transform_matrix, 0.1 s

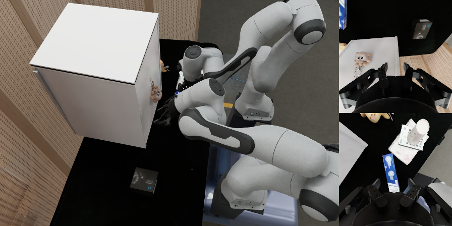R 330 -169 158, 0 -13 -99, -77 -64 9, 85. L 408 146 357, 62 4 -78, -1 100 5, 50. Camera 219 681 1317, 14 -50 -85, -97 -26 0
right matrix: 0.642 -0.767 -0.004 0.330 -0.760 -0.636 -0.132 -0.169 0.099 0.088 -0.991 0.158; gripper: 0.085
left matrix: -0.784 -0.008 0.621 0.408 0.024 0.999 0.044 0.146 -0.620 0.050 -0.783 0.357; gripper: 0.050

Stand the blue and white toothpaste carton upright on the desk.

right matrix: 0.704 -0.710 0.010 0.316 -0.698 -0.694 -0.175 -0.137 0.132 0.116 -0.984 0.141
left matrix: -0.827 0.065 0.558 0.380 0.058 0.998 -0.029 0.165 -0.559 0.008 -0.829 0.347
